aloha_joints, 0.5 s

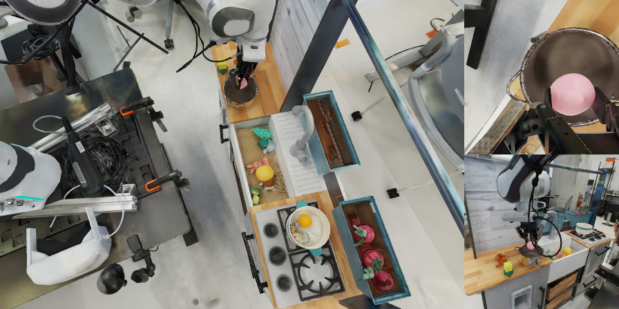R joints 39 73 -40 -69 39 117 60, 671 148 97, -19 -12 -98, 87 45 -22, 45. Camera 450 -341 883, 11 30 -95, 93 -35 0
[0.685, 1.271, -0.691, -1.199, 0.673, 2.046, 1.054, 0.51]

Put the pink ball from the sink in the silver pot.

[0.678, 1.260, -0.686, -1.208, 0.690, 2.032, 1.040, 0.05]
